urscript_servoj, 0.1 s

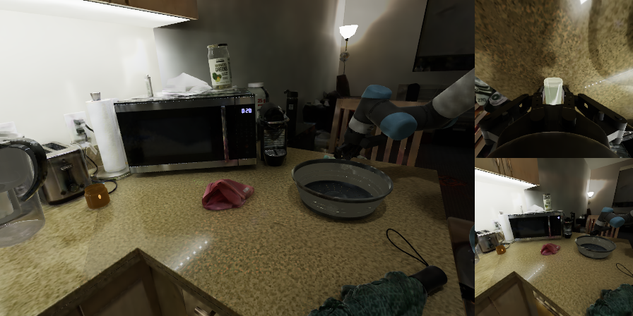R joints -228 -78 122 -153 -84 163, 486 -296 25, 30 -17 -94, 50 87 0, 37. Camera 328 627 390, 54 -76 -36, -82 -57 -5
servoj([-3.9748, -1.3565, 2.1288, -2.6789, -1.4649, 2.8475])
rq_move(145)

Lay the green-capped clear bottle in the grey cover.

servoj([-3.9749, -1.3727, 2.1178, -2.6461, -1.4641, 2.8476])
rq_move(255)
